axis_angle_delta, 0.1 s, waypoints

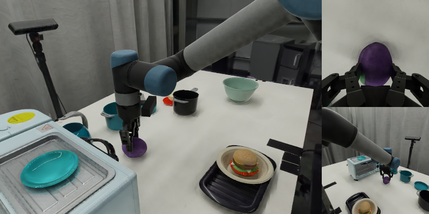R 729 21 46, 0 0 -100, -32 95 0, 52. Camera 334 492 491, 45 -76 -46, -87 -50 -3

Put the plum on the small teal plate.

position: -0.1 2.2 5.1; rotation: 0.28 0.96 0.10 0.5; gripper: 3.0
